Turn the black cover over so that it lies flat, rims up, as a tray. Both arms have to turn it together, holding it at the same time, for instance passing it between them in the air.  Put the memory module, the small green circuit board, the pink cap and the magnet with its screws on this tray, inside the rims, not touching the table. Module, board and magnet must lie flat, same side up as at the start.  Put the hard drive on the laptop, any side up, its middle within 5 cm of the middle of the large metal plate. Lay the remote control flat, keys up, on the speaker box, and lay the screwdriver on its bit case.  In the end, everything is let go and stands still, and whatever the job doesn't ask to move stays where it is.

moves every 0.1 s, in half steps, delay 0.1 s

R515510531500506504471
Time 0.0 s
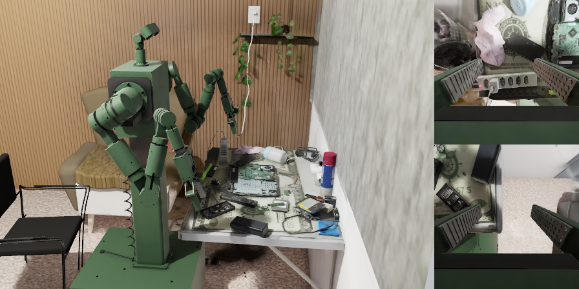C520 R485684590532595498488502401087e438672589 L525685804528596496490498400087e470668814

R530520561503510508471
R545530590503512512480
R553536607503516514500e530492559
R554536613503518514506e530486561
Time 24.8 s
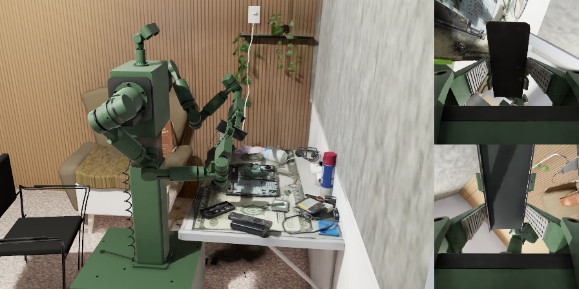C520 R510650728508463593453580536067e429670639 L519657725491537408546419463067e470658771

L500500500500500500516
L500500500500500500513
L500500500500500500505
hold
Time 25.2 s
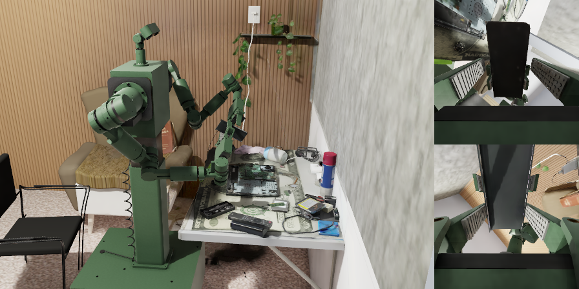C520 R509650728508463593453580536067e429670639 L519657725491537408546419463081e470658772

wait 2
L503490534
L507478566502502498500
R497512488489504509500 L516500583523508488500
R496522476478510516500 L521526594544514478500
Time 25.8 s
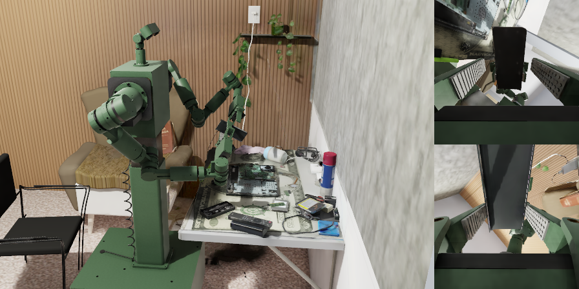C520 R509650728508463593453580536067e429670639 L519655732491538408546420462081e474657775

R490536463464516526500e420530466 L522546580554516473500e542496582
R487546453457518534500e421530452 L522558558555516470500e523504570
R481552450455516533500 L516564555557518470500
R487550447453518533500 L515562553558518472500
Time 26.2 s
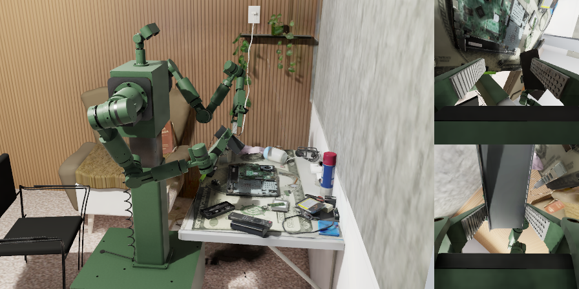C520 R508659719525496597438576519067e414675633 L524666750493575435521437425081e483656792

R489546447453520533500 L518564555560518472500
R489544447453520533500 L518564555557518470500
R489544447453520533500e539500486 L515558551554518473500e501510550
R491542447453520533500e561496486 L515556549552516475500e501506548
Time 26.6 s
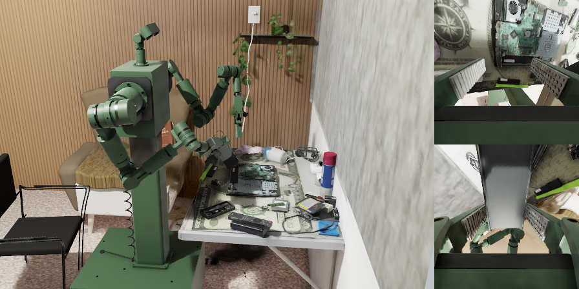C520 R505669708533534588422563505067e410676632 L528678760504595469502468405081e485657800

R491544447455518533500 L510540537536512482500
R491540449455518533500 L504526524525508489500
R491542447453518533500 L503512512514504495500
R491540449455518531500e585466508
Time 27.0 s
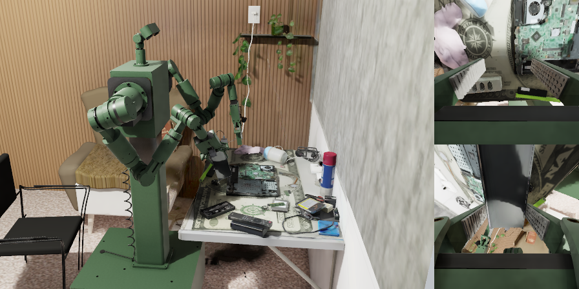C520 R502682694528575560407536498067e427672633 L530687768517599497490499401081e485658807

R489546451455520533500e577464504
R489554449453520533500
R484560461457516530500
R481568468461516528500
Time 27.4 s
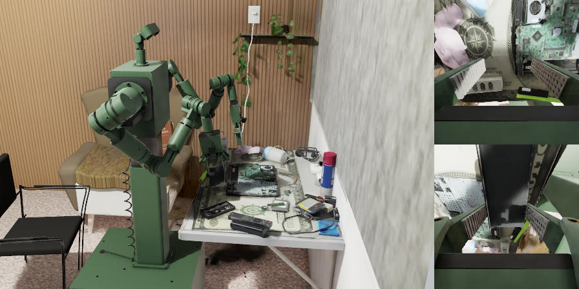C520 R499692684515594530401514503067e441665636 L530688769517599498490500401081e485658808

R479576488474512519500e512496495
R475582509485506512500e494510482
R479566510492502505500
R483548514
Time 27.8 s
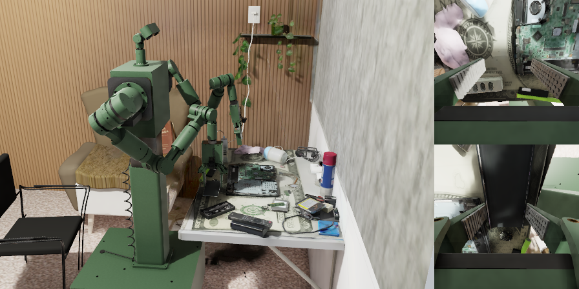C520 R494710682501600508401500510067e444663637 L530688769517599498490500401081e485658808

R491524507
R498506500
hold
hold
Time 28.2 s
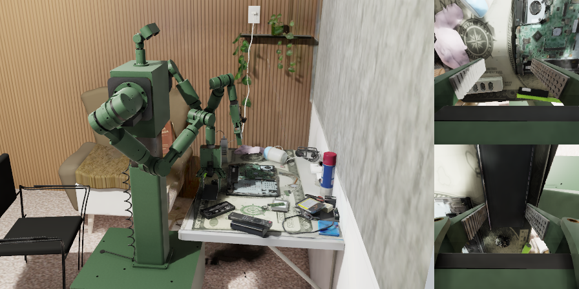C520 R492715683501600507400500510067e441665636 L530688769517599498490500401081e485658808

hold
R500514504500504500500
R501528506500506500500
R498518502500504500515
R498504500500500500515
R500500500500500500512e507498493
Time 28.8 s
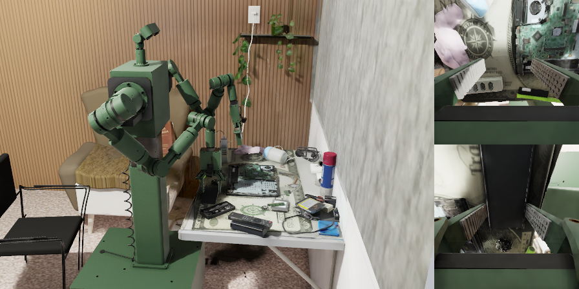C520 R492718684501600507401500513069e440666636 L530688769517599498490500401081e485658808

R500500500500500500505e507498493
hold
hold
hold
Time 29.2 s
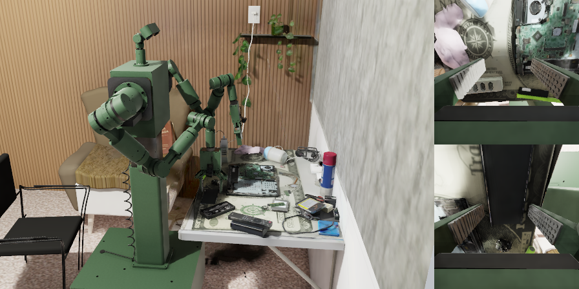C520 R492718684501600507401500513080e441665635 L530688769517599498490500401081e485658808

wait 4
R500476504
R503452506
R510450543508500499495
R516452581514500499495
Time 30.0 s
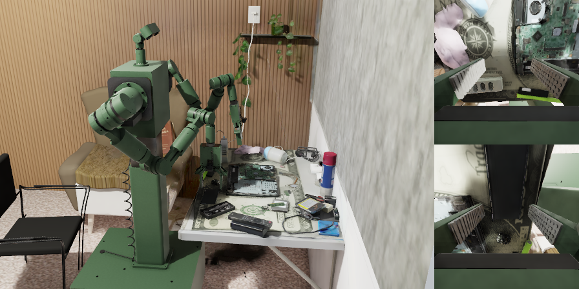C520 R493712686501600508401500513080e443663637 L530688769517599498490500401081e485658808

R515470589516500498495e530472515
R515490587516500498491e528480503
R514506555508498497491
R507516531504498500491
